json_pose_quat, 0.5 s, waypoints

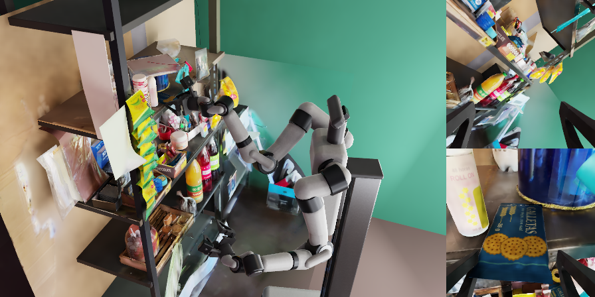R 659 -150 389, 90 -39 -18, -40 -92 0, 73. L 459 194 36, 53 -83 16, -55 -20 81, 81. Base. Camera 288 1333 1197, 9 -82 -56, -99 -11 0
{"right": {"position": [0.659, -0.150, 0.389], "rotation": [0.132, 0.753, -0.157, 0.625], "gripper": 0.073}, "left": {"position": [0.459, 0.194, 0.036], "rotation": [0.633, 0.647, -0.013, 0.425], "gripper": 0.081}, "base": [0.000, 0.000, 0.000]}

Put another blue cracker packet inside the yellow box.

{"right": {"position": [0.661, -0.149, 0.392], "rotation": [0.129, 0.748, -0.156, 0.632], "gripper": 0.062}, "left": {"rotation": [0.630, 0.648, -0.014, 0.428], "gripper": 0.080}, "base": [0.000, 0.000, -0.001]}
